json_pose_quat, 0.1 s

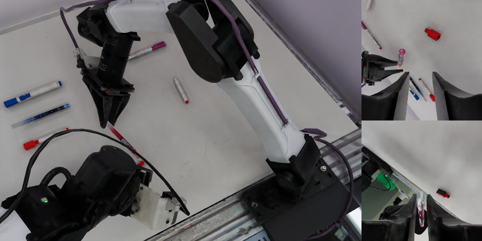R 305 -19 69, -36 57 -74, 2 -79 -61, 14. L 168 1 104, 39 -52 -76, -54 54 -64, 34. Camera -110 6 718, 45 -23 -86, -46 -89 0
{"right": {"position": [0.305, -0.019, 0.069], "rotation": [0.317, -0.931, -0.069, 0.170], "gripper": 0.014}, "left": {"position": [0.168, 0.001, 0.104], "rotation": [0.093, -0.345, 0.873, -0.332], "gripper": 0.034}}

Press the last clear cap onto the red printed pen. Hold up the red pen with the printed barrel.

{"right": {"position": [0.328, -0.044, 0.079], "rotation": [0.266, -0.953, 0.037, 0.141], "gripper": 0.000}, "left": {"position": [0.171, -0.008, 0.099], "rotation": [0.055, -0.422, 0.855, -0.298], "gripper": 0.033}}
